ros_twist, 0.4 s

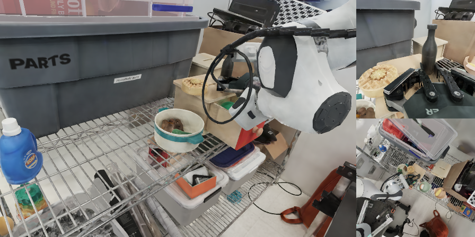R 709 -141 129, 87 -44 -24, -45 -89 1, 27. Camera 357 382 353, 61 -60 -51, -65 -75 10

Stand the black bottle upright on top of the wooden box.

twist: {linear: {x: 0.002, y: -0.001, z: 0.000}, angular: {x: 0.00, y: 0.01, z: 0.00}}
gripper: {position: 0.000}
